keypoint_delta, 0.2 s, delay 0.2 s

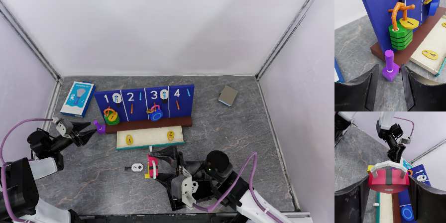R -34 600 124, -100 3 -3, -4 -64 76, 66. L -327 777 329, 71 8 70, 71 1 -71, 40. Camera 877, 1 88 47, 100 -1 0

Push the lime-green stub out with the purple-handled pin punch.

R500500500498473532502527468 L512508513500501503492500507
